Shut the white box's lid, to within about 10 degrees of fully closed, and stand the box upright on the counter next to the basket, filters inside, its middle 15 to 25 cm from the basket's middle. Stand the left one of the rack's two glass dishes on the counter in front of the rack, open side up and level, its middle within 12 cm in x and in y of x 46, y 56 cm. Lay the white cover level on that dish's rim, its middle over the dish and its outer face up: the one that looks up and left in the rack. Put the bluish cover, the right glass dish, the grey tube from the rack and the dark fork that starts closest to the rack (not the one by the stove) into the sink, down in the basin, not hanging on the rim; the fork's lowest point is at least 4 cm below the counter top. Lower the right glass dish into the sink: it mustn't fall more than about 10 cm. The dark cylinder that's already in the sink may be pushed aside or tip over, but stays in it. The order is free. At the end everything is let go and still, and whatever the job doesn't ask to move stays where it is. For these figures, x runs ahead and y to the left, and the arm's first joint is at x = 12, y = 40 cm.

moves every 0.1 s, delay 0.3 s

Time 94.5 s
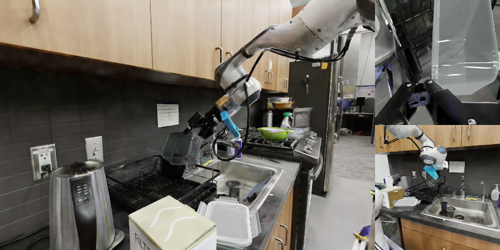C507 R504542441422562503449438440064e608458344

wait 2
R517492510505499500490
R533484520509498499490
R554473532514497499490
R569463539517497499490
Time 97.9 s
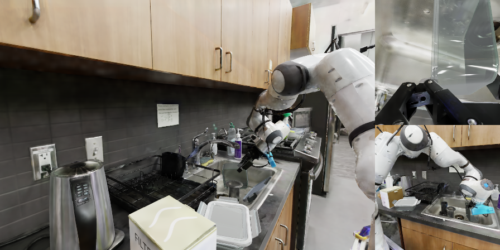C507 R575604504439575525471509405064e597486393

R503507502
R503506500
R503506499501501502524
R503506499501501501524
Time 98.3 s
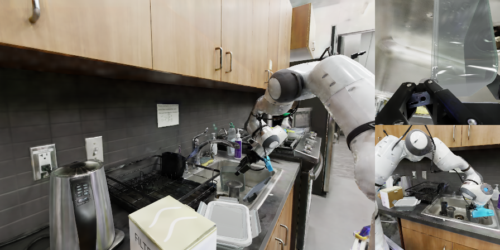C507 R573608507438574526471509405064e597490396

R503506499501501501524
R502506498500501500517
R501506496500500500508
R500506496
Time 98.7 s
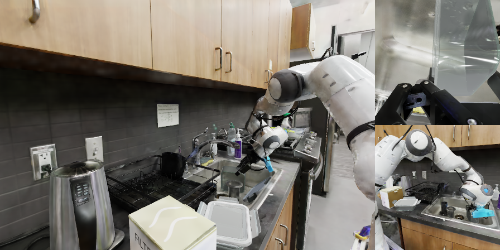C507 R573608508437573527470510405075e597490397

R500505496
R501503496
R501501497
R501499498
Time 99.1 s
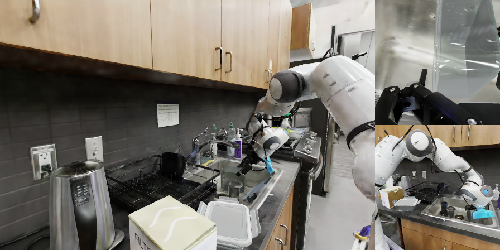C507 R574609508437572528470510405088e598490397

R500499498
R500498498
R500498498
R500498499
R500498499
R500498499
R500498499
R500498499
R500498499
R500498499
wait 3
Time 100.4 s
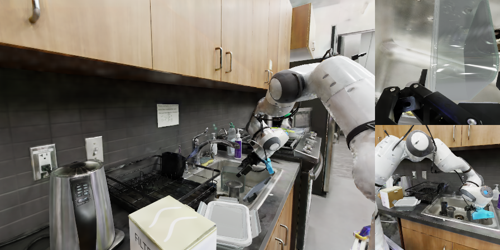C507 R574610507437573528470510405088e598491397

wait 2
R510489496
R519478491
R530464483
R537454474
R541446463
